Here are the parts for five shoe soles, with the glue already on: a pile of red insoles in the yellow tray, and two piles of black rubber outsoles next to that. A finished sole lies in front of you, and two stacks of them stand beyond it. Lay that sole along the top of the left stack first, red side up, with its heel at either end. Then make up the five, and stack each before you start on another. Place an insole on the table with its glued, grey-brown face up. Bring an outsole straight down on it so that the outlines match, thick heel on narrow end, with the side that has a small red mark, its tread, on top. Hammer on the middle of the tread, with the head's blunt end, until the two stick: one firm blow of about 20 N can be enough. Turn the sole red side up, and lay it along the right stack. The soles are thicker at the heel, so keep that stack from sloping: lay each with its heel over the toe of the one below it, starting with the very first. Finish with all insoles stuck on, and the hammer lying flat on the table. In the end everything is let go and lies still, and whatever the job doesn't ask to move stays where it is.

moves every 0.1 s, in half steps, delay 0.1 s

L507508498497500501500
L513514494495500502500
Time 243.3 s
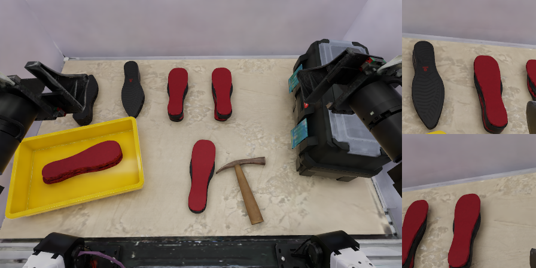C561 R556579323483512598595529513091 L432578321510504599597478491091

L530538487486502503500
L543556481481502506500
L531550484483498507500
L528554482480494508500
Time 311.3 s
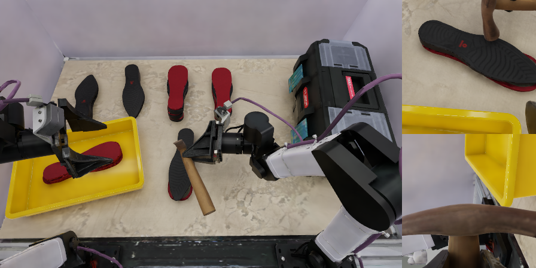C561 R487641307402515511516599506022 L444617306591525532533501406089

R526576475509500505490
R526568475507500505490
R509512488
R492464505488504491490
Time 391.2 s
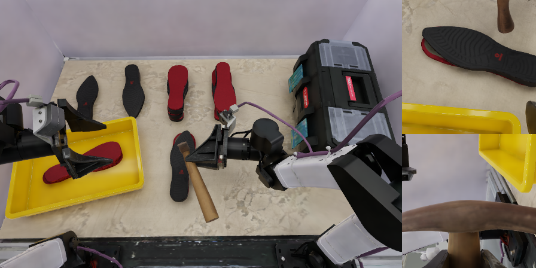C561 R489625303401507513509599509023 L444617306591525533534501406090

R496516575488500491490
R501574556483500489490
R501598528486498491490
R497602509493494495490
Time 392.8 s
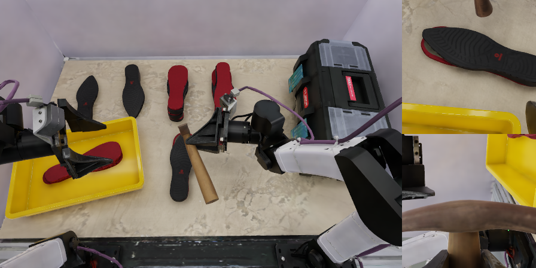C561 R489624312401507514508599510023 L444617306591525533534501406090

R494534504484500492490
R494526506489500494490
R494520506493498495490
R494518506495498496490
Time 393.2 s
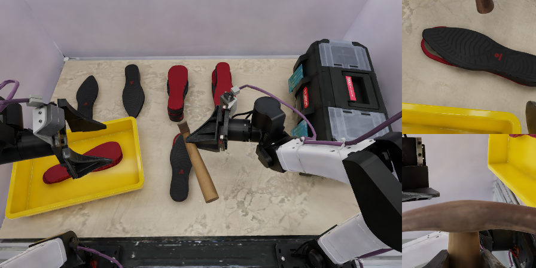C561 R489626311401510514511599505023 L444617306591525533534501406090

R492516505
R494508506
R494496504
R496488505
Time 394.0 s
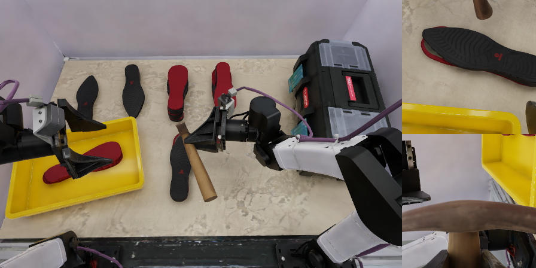C561 R489629312402513513513599503023 L444617306591525533534501406090

R501496498
R501496498
R501496498
R501496498
R501496498
R501496498
R501496498
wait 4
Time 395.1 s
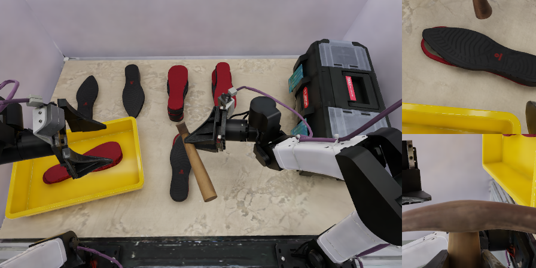C561 R488628312402512513513599503023 L444617306591525533534501406090

R503502499501500498490 L503504499500498500500
R507504498502500494490 L507506498497496501500
R516512497504502484490 L517516495492486504500
R525520496507504475490 L525522494487478506500
R538530495509506463490 L536534496481468512500
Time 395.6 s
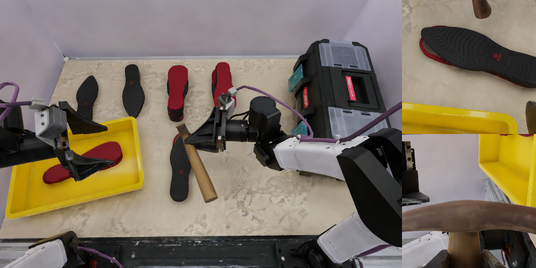C561 R489629311402515512516598506023 L446620303590527535537499407090

R546540497513508453490 L537534505478458513500
R552554502513512447490 L537540515474448514500
R561564503513512441490 L533542520473440516500
R565572498510512438490 L531544526473434516500
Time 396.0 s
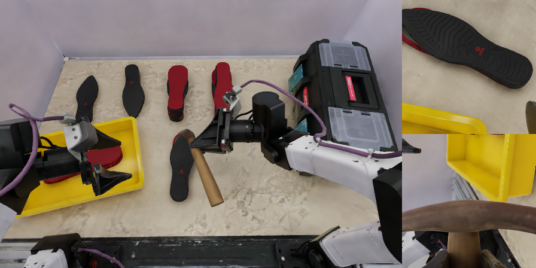C561 R494631310407531517534593516023 L455626298583538541547494412090

R568574495510512436490 L528544527473428516500
R568570493510512436490 L523546530475424516500
R569566491512510436490 L521544529477422517500
R569562491512510436490 L520540533481420517500
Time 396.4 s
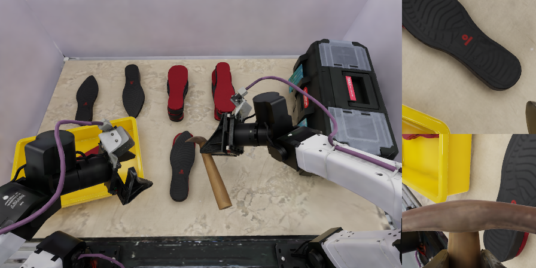C561 R502639310419553526558579520023 L464634295568554549564489424090

R567558490514508437490 L522542533483420517500
R567556486514508437490 L524538534486420516500
R569554486514508437490 L528526534491422514500
R572552490514508437490 L535510534495422509500
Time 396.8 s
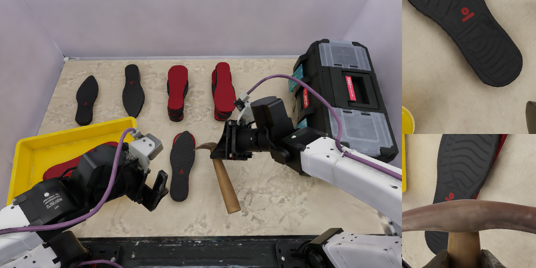C561 R509646309436569533577559524023 L470646292545572553582491443090

R574554490515510435490 L540502531497424508500
R578556490515510435490 L540510525495426509500
R581558489516510433490 L538520518492430510500
R585560488515512435490 L531518515494436511500
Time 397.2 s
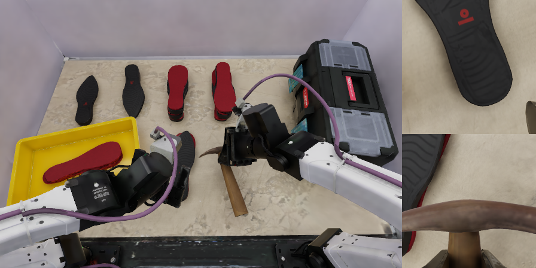C561 R515650309454578542589537527023 L477650292523579557595495468090

R588564485514512433490 L527514514497444509500
R588572481510512438490 L516506514502454507500
R585574482508512443490 L510500514505464504500
R576562485504510455490 L501494515508474503500
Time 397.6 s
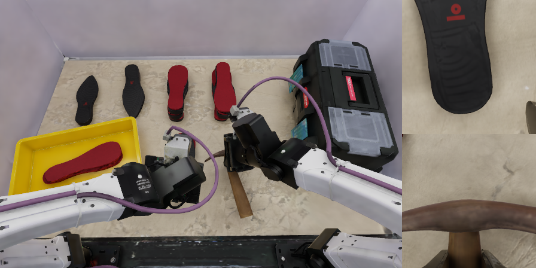C561 R520655308471582549595517527023 L482654291509584554599498487090

R565560490501510462490 L500490519510482502500
R553556494501508468490 L501488522512488502500
R545558493499506472490 L501488522514492503500
R544556490497506473490 L503488522514492503500
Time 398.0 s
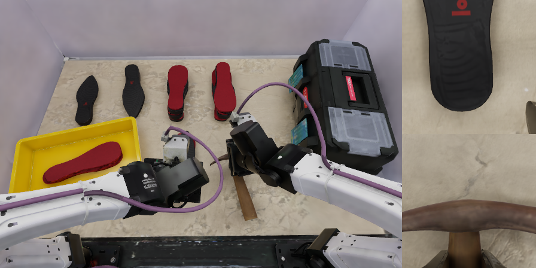C561 R523659308478583552596510525023 L481654290506584554600498492090

R545554488496504475490 L503488522514494503500
R542550490498504476490 L504488518512494502500
R542552490497504478490 L501492515509496503500
R543550488496504475490 L499494508506498502500
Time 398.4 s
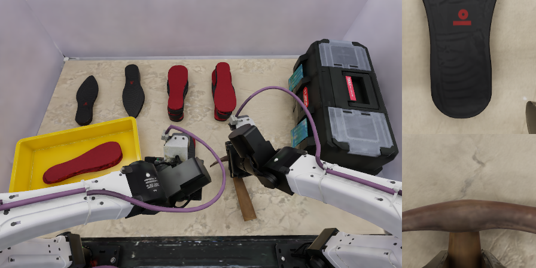C561 R523662308478583552596510525023 L482653292504582558600499494090

R543548488495504477490 L499498504
R543546488495504477490
R543542488497504478490
R543540486495504477490
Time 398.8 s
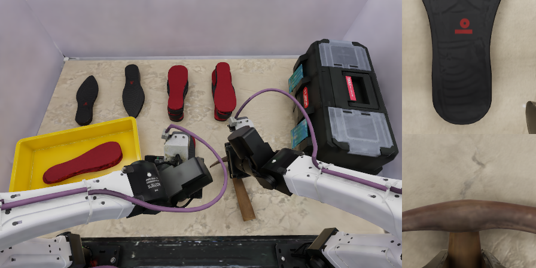C561 R523664308478582552596510526023 L482652293503581559600500495090

R545538487495506477490
R543536486495506477490
R545536487496506475490
R546538485496506475490
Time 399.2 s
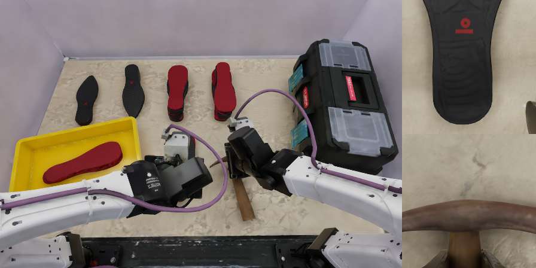C561 R523664308478582553596509525023 L482652293503581559600500495090

R543534486495504477490
R534524487496502482490
R524512494498502489490
R515506495498502493490
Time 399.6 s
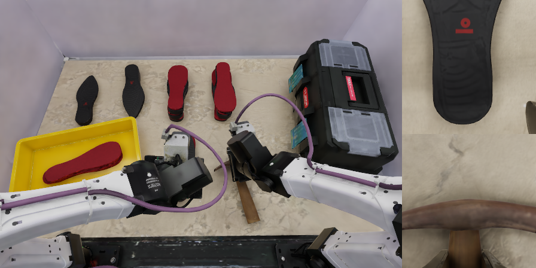C561 R527668307486584552597502524023 L482652293503581559600500495090

R508504495
R506502494
R502502494
hold
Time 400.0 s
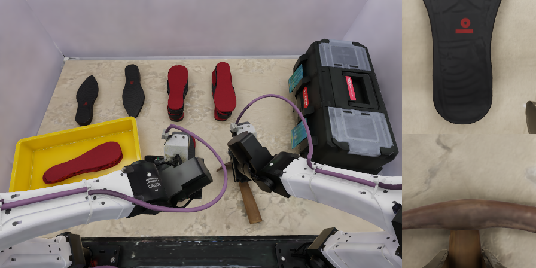C561 R529668307488585552597500523023 L482652293503581559600500495090

hold
hold
hold
hold
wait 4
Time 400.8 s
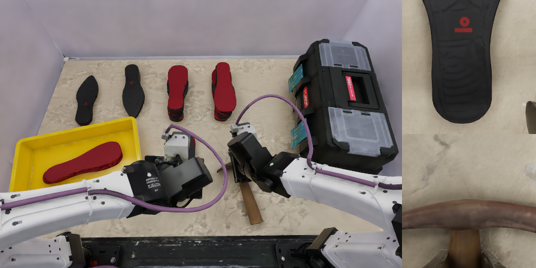C561 R529669306488585551597499523023 L482653293503581559600500494090

hold
R497498501499498502540
R497498501500498500540
R497498501500498500539
R499500497498500499506
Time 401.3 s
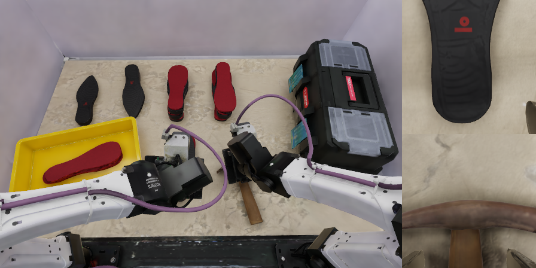C561 R528668307488585552597500523062 L482653293503581559600500494090

hold
hold
hold
hold
R501496498498500499527 L499508502
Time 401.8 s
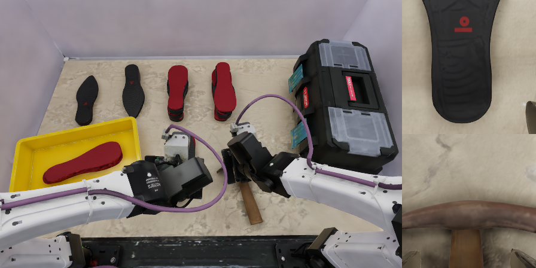C561 R528668307488585552597500523063 L482653293503581559600500494090

R501492498498500499527 L500514500
R501480498498500499519 L500536500502498501500
R501470498 L500556500
R501452498 L498576499
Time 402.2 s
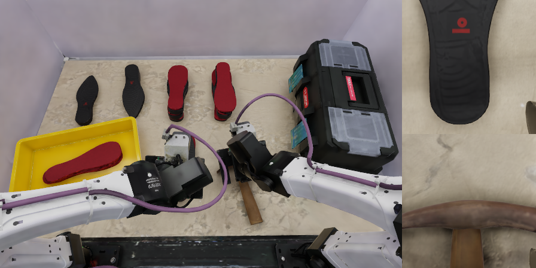C561 R528667307488585551597500523090 L482655293504581559600500494090

R501442496 L498580499504496501500
R503436497499498504500 L503562503505494498500
R507436498498498506500 L506544506508494496500
R508436503500496513500 L505524510508494496500
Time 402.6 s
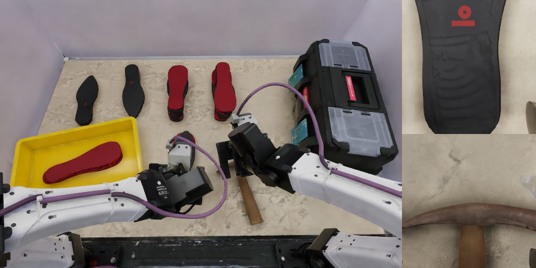C561 R526656308485583554597502524090 L482665291502582557600502494090

R505434508500494519500 L498514510508494496500
R503430520502492530500 L493510508507496498500
R497424526505488538500 L489510507506496500500
R490422533508486543500 L487508506506496502500
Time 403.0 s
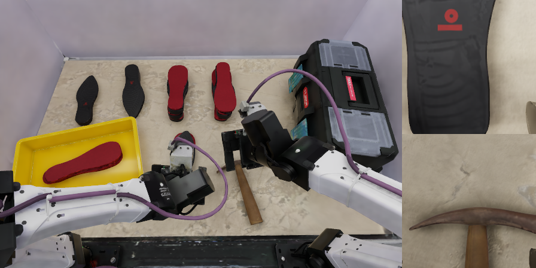C561 R527645312474579556596514524090 L483666292504581558600500494090

R483418534510484548500 L487506506506496502500
R475412540513482552500 L488506504506496502500
R472406543517480553500 L492504504
R471424532515482541500 L497500503
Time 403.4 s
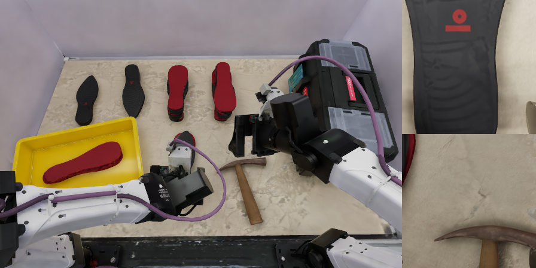C561 R528636317457570557590533527090 L482667292502580560600501495090

R472426530516482538500
R473432527515484535500
R479432529515486535500
R484440526514490531500
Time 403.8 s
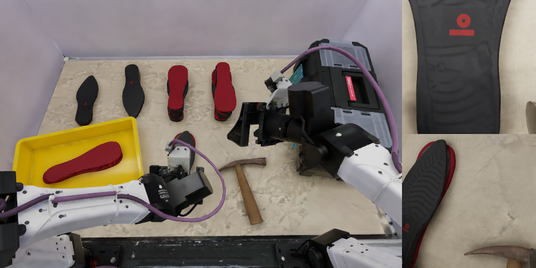C561 R526628320444560557583545533090 L482667293502579561600501496090

R483446524514492526500
R484452520511492523500
R488454521511494523500
R490456522510496520500
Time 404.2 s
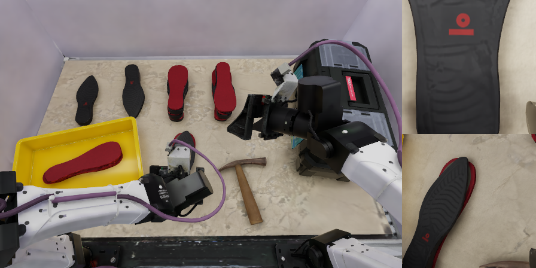C561 R524623322438553558578551537090 L482667293502579561600501496090

R491460520510496520500
R492466516507496515500
R494468517507496515500
R493468519507496515500
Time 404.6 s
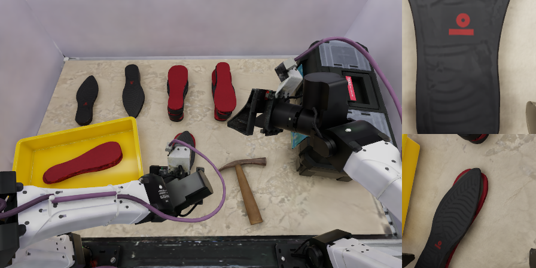C561 R524620323434548558574555538090 L482667293502579561600501496090

R494472517506496513500
R495476515507498511500
R495482513505498508500
R497486514504498508500
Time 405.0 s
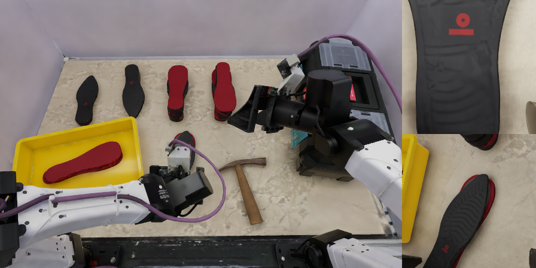C561 R523618324433546558572556540090 L482667293502579561600501496090

R498488512504498508500
R498488512504498508500
R498490510502500505500
R498492506
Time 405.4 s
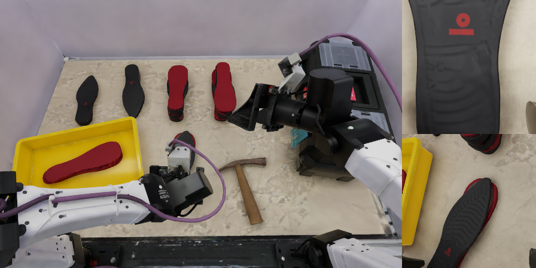C561 R523618325431544558571558540090 L482667293502579561600501496090

R497496503
hold
hold
hold
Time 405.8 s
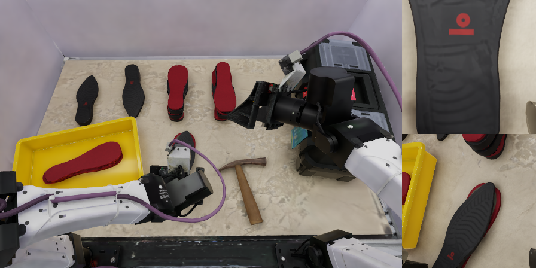C561 R523617325431542559570558541090 L482667293502579561600501496090

hold
L500500500498500499460
L500500500498500499460
L502500501498500499460
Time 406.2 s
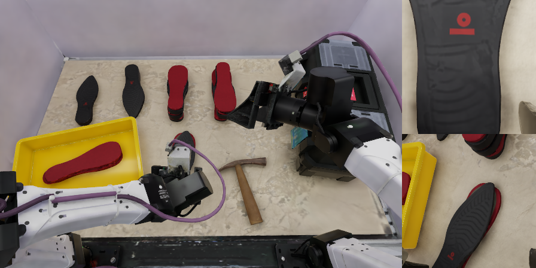C561 R523617325431542558570558541090 L482667293502580561600501496052

L500500500498500499460
L502500501498500499460
L502500501498500499460
L502500501500500500460
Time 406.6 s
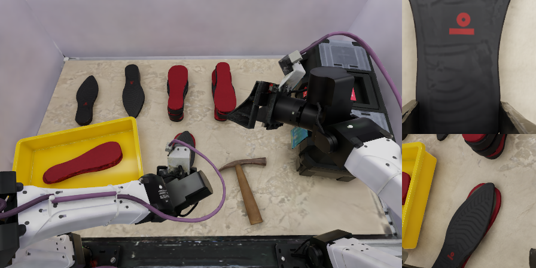C561 R523617325431542558570558541090 L482667293502580561600501496051

hold
L503496499
L502492501
L502482501
L502470501
L503454503
L507438505500500494490
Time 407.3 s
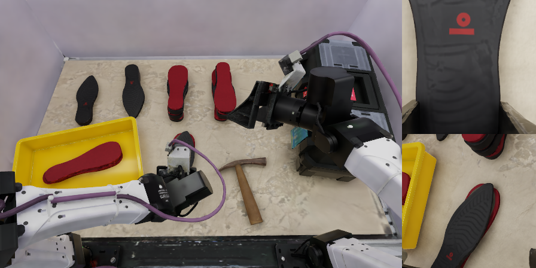C561 R523617325431543559570558541090 L481666292500581559600503496051

L514426514501500485490
L520416522504502476490
L525412532505504463490
L524412540506506455490
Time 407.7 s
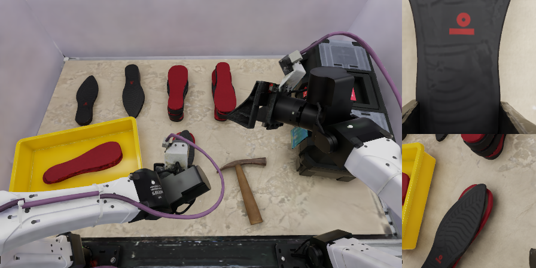C561 R523617325431543559571558540090 L481658292506582557600496495051

L529412544506508449490
L535414544505510444490
R500500500499500504500 L538424541506514443490
R498500499500500506500 L542426543505516440490
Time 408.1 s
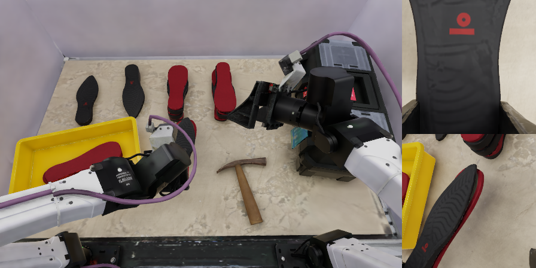C561 R523617325431543559571558540090 L482647297525579556596473496051

R494500500496502516500 L545426542508516437490
R491500501496504524500 L550420544509516433490
R487500502493506536500 L552416544512516432490
R483506500491508543500 L553412547512518430490
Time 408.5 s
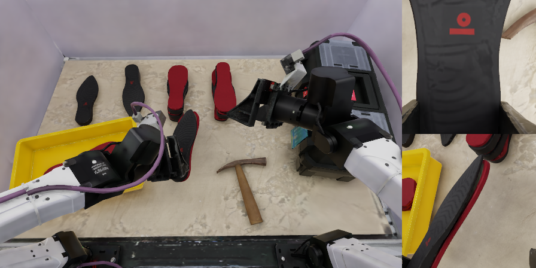C561 R522616326430539560567564537090 L484642301544573552587450496051

R479502499488510551500 L553408549515518429490
R476492502491510554500 L553404547516516427490
R477486505492510557500 L554400545516516425490
R477484505494512559500 L552398544517516423490
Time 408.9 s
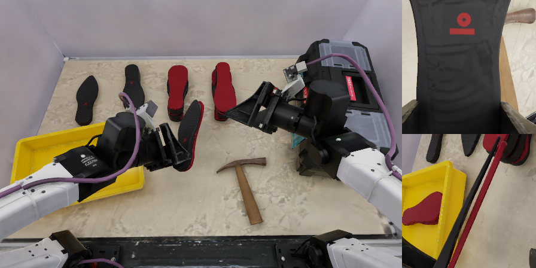C561 R520618326427528562554580527090 L486637307562560550571430495051

R477484505492512559500 L550400545517516423490
R478482503494512559500 L547406547516516425490
R478476503494512559500 L544410543516516425490
R478476501496512558500 L541406540518516426490
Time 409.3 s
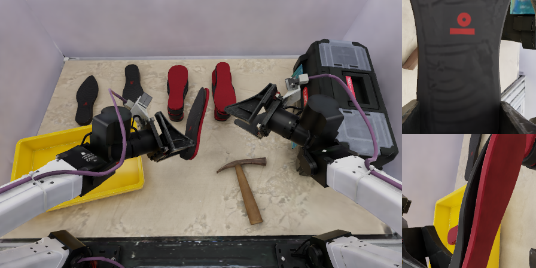C561 R517619328426514566533593517090 L491632313577541549548413496051

R477476500497512556500 L537404539521516425490
R476474502498514552500 L531402537523514425490
R470472502502512543500 L526402533523514430490
R465470502502512535500 L519404524526512435490
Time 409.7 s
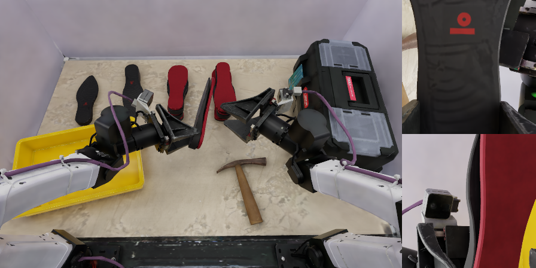C561 R512619329428502569513599510090 L495629319586520547523403499051

R463474504506510525500 L512408513527510448490
R464480504505508517500 L506414506528508459490
R472482507507508511500 L502424501526506469490
R480478508507506509500 L498436499525506477490
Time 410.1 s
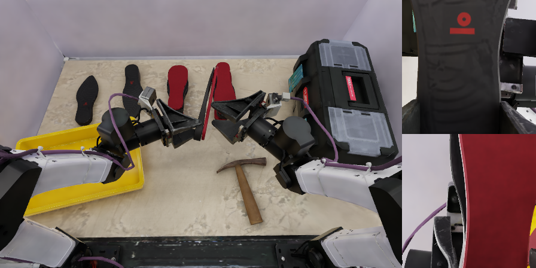C561 R506620329429498570505600508090 L497623322589503545505400497051

R484474509510506508500 L497450501521504482490
R483478507509504505500 L497458501520502486490
R482482504507504505500 L497460501519502488490
R480482501507502505500 L497462501519502490490
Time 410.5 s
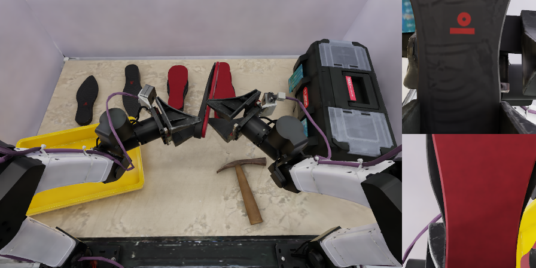C561 R503618330430496572504599509090 L497621322590499544502400495050

R487484502507502505500 L497466501519502490490
R489488502505502504500 L497468501518500492490
R489488502505502504500 L499474502515500495490
R489486500507502505500 L500478500510500495490
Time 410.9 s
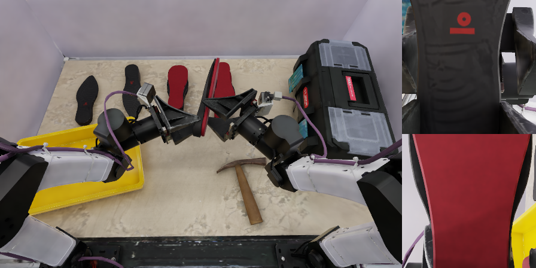C561 R502618331431496572504599509090 L497619322590495544499400491050

R492486499507500505500 L500482500508500496490
R496486499507500505500 L501486503
R497484497507500505500 L501492503
R499482497507500505500 L501496503
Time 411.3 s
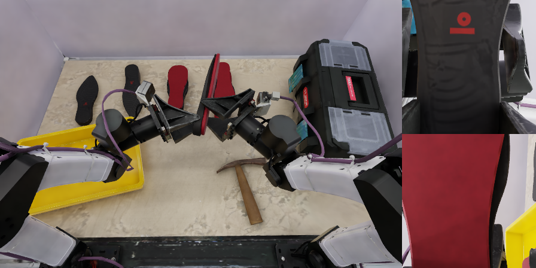C561 R501619331431496572504600509090 L497617322590492543497401487050

R499482497507500505500
R499484497506500502500
R499488497
R499492497
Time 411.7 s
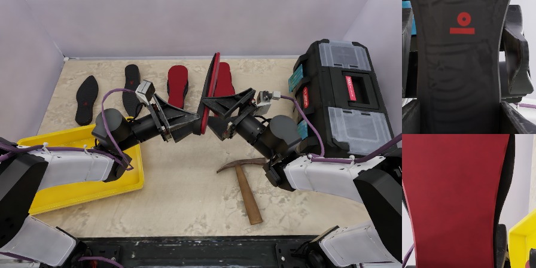C561 R501617331431494572503599511090 L497617322590492543497401487050

R499494497
R501494498
R501494498
R501494498
R501494498
R501496498
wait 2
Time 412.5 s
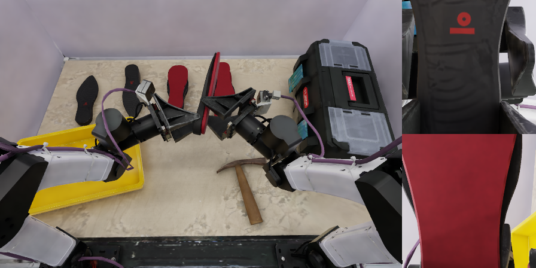C561 R500616330431493572502599512090 L497617322590492543497401487050

hold
hold
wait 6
R500502500500500500460
R500502500500500500460
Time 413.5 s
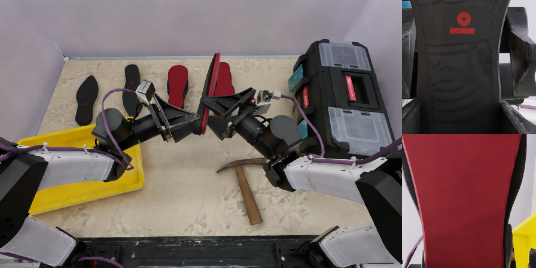C561 R500616330431493572503599512080 L497617322590492543497401487050

R500502500500500500460
R500500500500500500460
R500500500500500500460
R500500500500500500460
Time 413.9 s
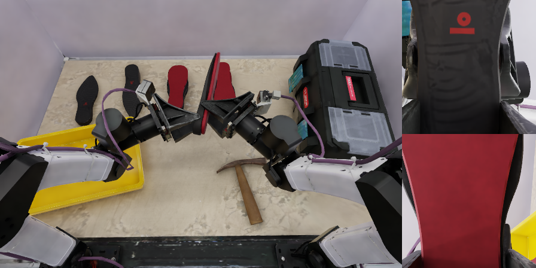C561 R500616331431494572503599512057 L497617322590492543497401487050

L500500500500500500540
L500500500500500500540
L500500500500500500538
hold
